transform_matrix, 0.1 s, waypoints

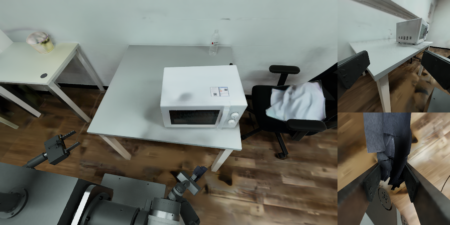R 333 -471 448, 32 -23 -92, -58 -82 0, 34. L 387 268 830, 73 -69 0, -69 -73 0, 86. Base. Camera 130 -437 1642, 53 17 -83, 18 -98 -9
right matrix: 0.751 -0.579 0.317 0.333 -0.533 -0.815 -0.227 -0.471 0.390 0.002 -0.921 0.448; gripper: 0.034
left matrix: 0.003 -0.686 0.728 0.387 0.000 -0.728 -0.686 0.268 1.000 0.002 -0.002 0.830; gripper: 0.086
base: 0.000 0.000 0.000

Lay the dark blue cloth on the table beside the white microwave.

right matrix: 0.742 -0.595 0.311 0.334 -0.548 -0.804 -0.231 -0.450 0.387 0.001 -0.922 0.460; gripper: 0.028
left matrix: -0.004 -0.689 0.725 0.388 0.002 -0.725 -0.689 0.268 1.000 -0.001 0.004 0.829
base: 0.000 0.000 -0.001
